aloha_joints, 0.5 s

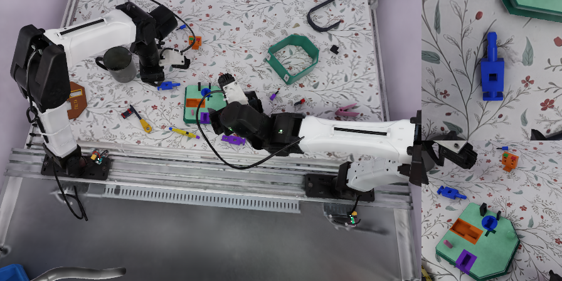R joints 77 86 54 -13 34 30, 179 -40 158, 69 44 -58, 54 -84 1, 93. L joints -35 112 87 -65 1 43, 297 184 76, 0 -1 -100, -98 -20 0, 56. Camera -154 -21 854, 31 2 -95, 8 -100 1
[-0.615, 1.963, 1.523, -1.132, 0.015, 0.743, 0.60, 1.338, 1.502, 0.945, -0.236, 0.601, 0.516, 1.00]

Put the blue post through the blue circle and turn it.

[-0.608, 1.955, 1.498, -1.117, 0.012, 0.738, 0.61, 1.338, 1.502, 0.945, -0.236, 0.601, 0.516, 1.00]
